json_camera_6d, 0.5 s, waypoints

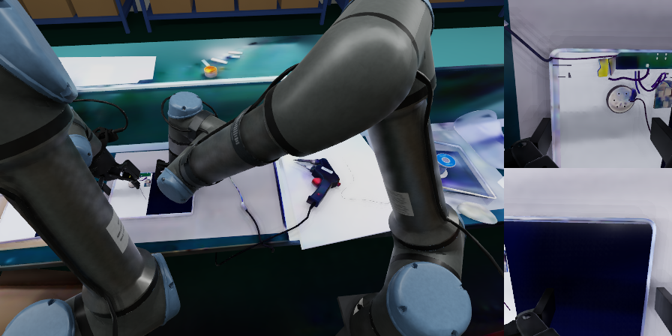R -214 58 890, -20 66 73, 97 6 22, 87. L -384 66 882, 21 63 75, 97 -21 -9, 87. Camera 727, 0 -66 -75
{"right": {"position": [-0.214, 0.058, 0.890], "rotation": [-0.098, -0.750, 0.654, 0.975, 0.060, 0.215], "gripper": 0.087}, "left": {"position": [-0.384, 0.066, 0.882], "rotation": [-0.098, -0.750, 0.654, 0.973, -0.209, -0.095], "gripper": 0.087}}

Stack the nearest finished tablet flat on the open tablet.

{"right": {"position": [-0.223, 0.026, 0.853], "rotation": [-0.096, -0.752, 0.652, 0.975, 0.062, 0.215], "gripper": 0.088}, "left": {"position": [-0.374, 0.034, 0.847], "rotation": [-0.096, -0.750, 0.655, 0.974, -0.207, -0.094], "gripper": 0.088}}
